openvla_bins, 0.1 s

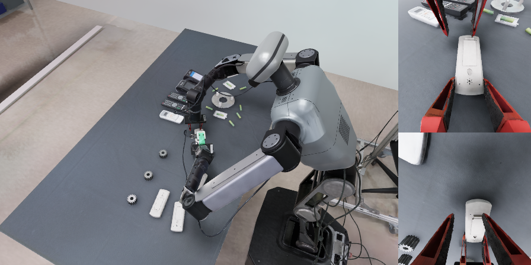R -20 -18 1483, -1 66 75, 99 -7 7, 45. L 9 72 1448, -7 -17 98, 100 -7 6, 49. Camera 1167, 0 -64 -76

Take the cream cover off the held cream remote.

134 130 124 128 127 128 115 128 128 128 128 128 128 14
